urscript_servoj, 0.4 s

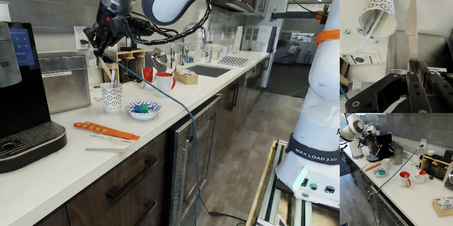R joints -8 1 27 -120 -37 152 51, 651 194 250, 60 -7 -80, 10 100 -2, 10. Camera 87 641 336, 48 -78 -40, -84 -54 5
servoj([-0.1365, 0.0164, 0.4692, -2.0954, -0.6415, 2.6490, 0.8986])
rq_move(227)

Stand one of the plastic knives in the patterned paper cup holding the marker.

servoj([-0.2265, 0.0004, 0.4341, -2.1123, -1.4866, 2.8449, 1.6481])
rq_move(255)
